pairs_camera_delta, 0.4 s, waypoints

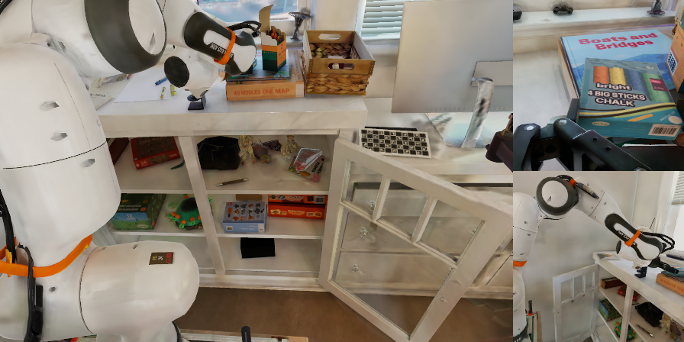R -65 -339 994, 34 -34 88, 94 17 -30, 88. Camera 853, -7 -76 -64

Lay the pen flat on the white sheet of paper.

position x=-4 y=-38 z=-39 rotation rx=-0.3 ry=+0.2 rz=+0.2
